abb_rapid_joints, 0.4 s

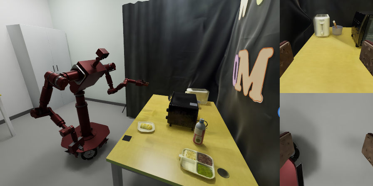R joints 117 -75 -87 -76 18 53 -9, 320 -412 -319, 12 -1 -99, 2 -100 1, 74. L joints 25 96 -70 -105 37 51 -31, 763 384 212, 98 13 -14, 13 -99 0, 74. Base. Camera 1185 -1065 641, -32 88 -34, 94 34 0
T_ROB_R: MoveAbsJ [117.4,-75.1,-87.0,-76.5,18.0,52.6,-8.8], vmax, fine, tool0;
T_ROB_R: g_MoveTo 74.0;
T_ROB_L: MoveAbsJ [25.2,95.9,-69.6,-105.3,37.5,51.4,-31.1], vmax, fine, tool0;
T_ROB_L: g_MoveTo 74.0;
Set_base [0.0,0.0,0.0];

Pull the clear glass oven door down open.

Set_base [12.8,-14.2,-0.7];
